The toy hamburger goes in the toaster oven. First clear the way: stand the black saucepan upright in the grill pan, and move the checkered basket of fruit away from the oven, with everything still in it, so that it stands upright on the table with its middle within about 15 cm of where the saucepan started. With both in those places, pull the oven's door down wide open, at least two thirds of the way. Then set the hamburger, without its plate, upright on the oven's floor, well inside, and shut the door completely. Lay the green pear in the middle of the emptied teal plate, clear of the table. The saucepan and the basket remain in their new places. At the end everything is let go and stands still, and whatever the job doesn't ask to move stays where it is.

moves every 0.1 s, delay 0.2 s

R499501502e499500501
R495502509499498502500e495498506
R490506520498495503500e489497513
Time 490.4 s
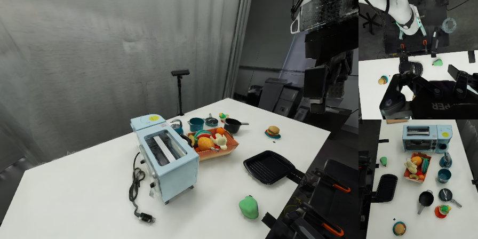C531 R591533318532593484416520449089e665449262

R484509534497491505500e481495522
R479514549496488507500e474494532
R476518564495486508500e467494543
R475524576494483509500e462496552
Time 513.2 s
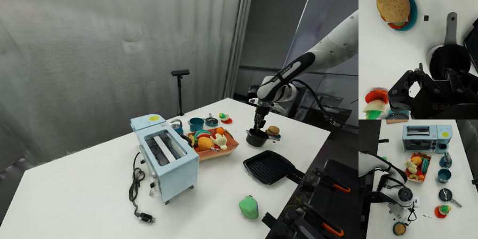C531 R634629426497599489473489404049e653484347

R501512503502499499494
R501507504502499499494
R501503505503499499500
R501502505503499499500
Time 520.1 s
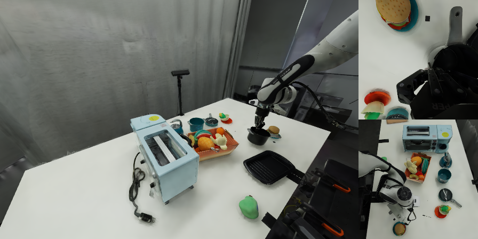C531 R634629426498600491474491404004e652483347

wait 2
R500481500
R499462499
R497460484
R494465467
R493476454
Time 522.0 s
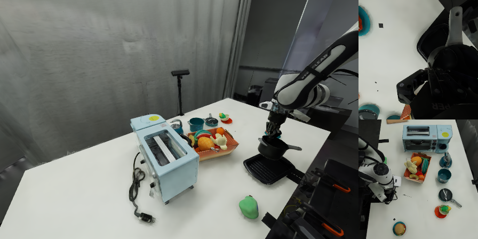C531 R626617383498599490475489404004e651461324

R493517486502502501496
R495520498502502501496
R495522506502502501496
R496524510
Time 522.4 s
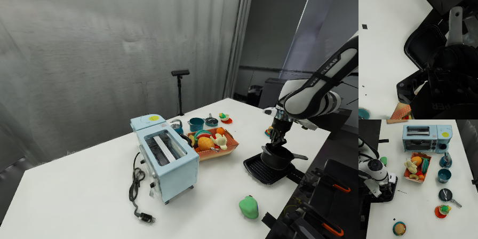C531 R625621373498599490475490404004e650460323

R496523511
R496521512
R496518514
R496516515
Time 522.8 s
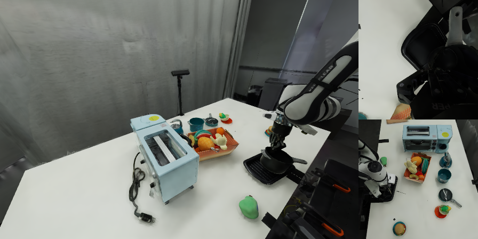C531 R625626372498599490474490404004e649462326

R496516516
R496516516
R496515515
R496512515
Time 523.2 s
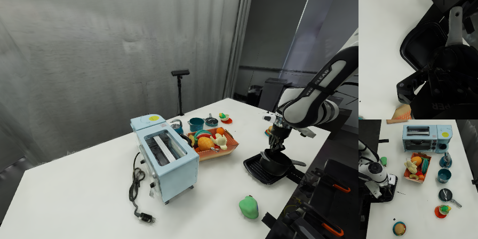C531 R625629372497599490474490404004e648464328

R496510515
R497508515
R497507514
R497506514
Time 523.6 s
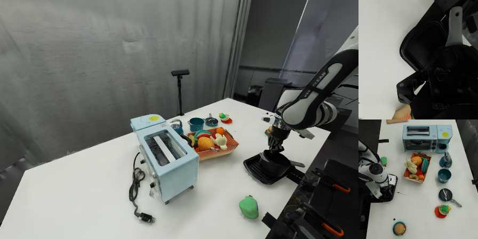C531 R625630372497599490474489404004e648465330

R497506512
R498505508
R499504504
R500502501
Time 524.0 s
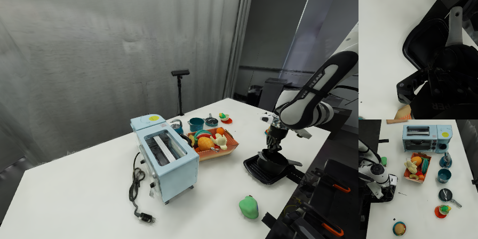C531 R624631375497600491473491404004e647467331

hold
R501498499
R501497499
R501497499
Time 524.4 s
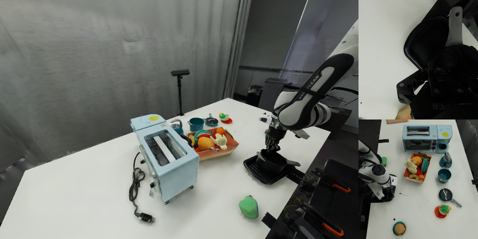C531 R624632376497600491473491404004e647468332

R501497499
R501497499
R501497499
R501497499
R501497499
R501497499
R501498499
R501498498
R501499498
R501499497
R501500498
hold
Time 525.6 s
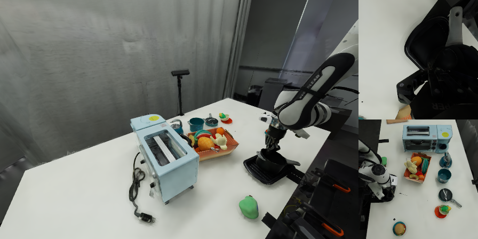C531 R624631376497600492474491404004e647467332

hold
hold
hold
R500500500500500500525
R500500500500500500525
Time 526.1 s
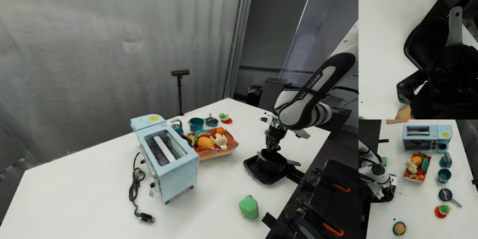C531 R624631376498600491474491404004e647467332

R500500500500500500523
R500500499500500500515
R500501499500500500506
hold
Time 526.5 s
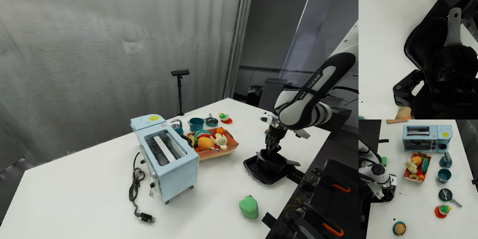C531 R624631376498600492474491404028e647467331

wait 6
R500476503
R501451505
R492436511499507501500
R483427516497515502500
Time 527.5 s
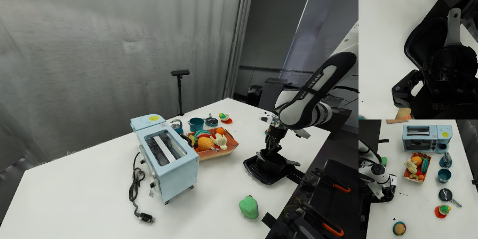C531 R624628377498600492474492404028e648465328

R474444517496521504500
R468464517495525505500
R464484518494526506500
R462497520493527506500
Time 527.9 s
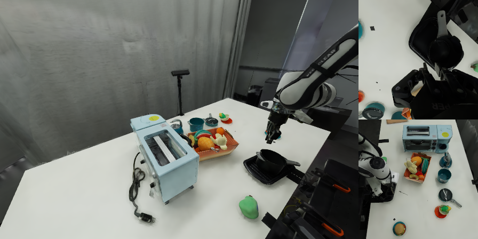C531 R619609383494599492455490411028e649457318

R460502522493528506500
R457504525493528507500
R455505525492528507505
R455505525492527507505
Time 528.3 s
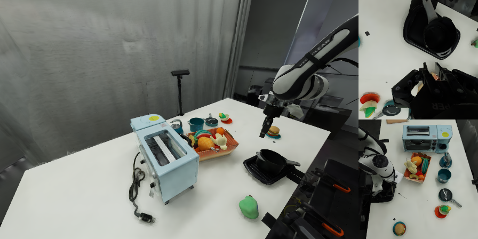C531 R612607387488599491435485425028e649458318

R464506519494520506500
R467506517494517505500
R469506515494516505500
R470505514494515505500
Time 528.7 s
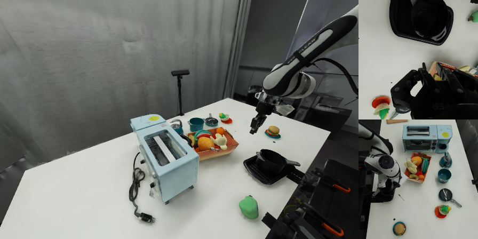C531 R604607393482598491421480443034e647460322

R472505513495513505500
R474506511495511504500
R476506509496510504500
R477506508496509504500
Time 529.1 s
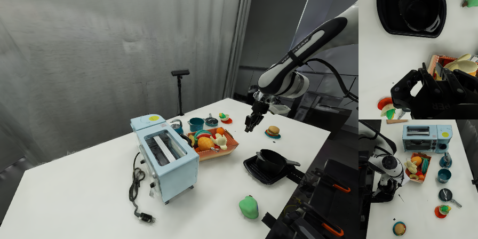C531 R599606396478597491414477455034e646462324

R478506508496508504500
R479506508496508504500
R480506507496507504500
R482506505497505504500
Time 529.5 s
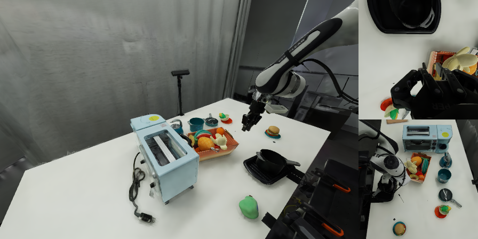C531 R596606398476597492411475462034e645463325

R484506504497503503500
R486506503497502503500
R486506502497502503500
R486506502497502503500
